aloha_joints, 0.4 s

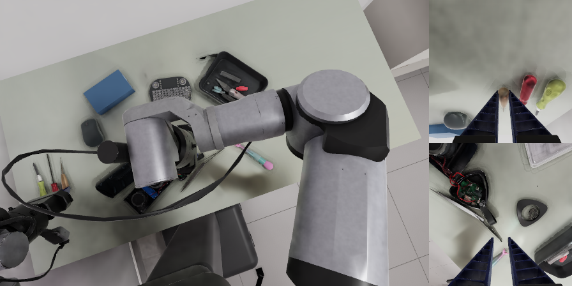R joints -69 -49 72 -118 -68 94 -80, 279 -157 92, 0 -11 -99, 97 -26 3, 25. L joints 9 19 1 -125 18 85 -98, 300 283 15, 32 -1 -95, 0 100 -1, 17. Camera 214 -191 702, 11 -4 -99, -33 -94 0
[0.150, 0.334, 0.023, -2.188, 0.316, 1.487, -1.711, 0.17, -1.196, -0.856, 1.252, -2.061, -1.178, 1.636, -1.398, 0.24]

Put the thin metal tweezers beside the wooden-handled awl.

[0.151, 0.376, -0.003, -2.184, 0.335, 1.473, -1.749, 0.31, -1.197, -0.961, 1.455, -2.228, -1.024, 1.540, -1.749, 0.19]
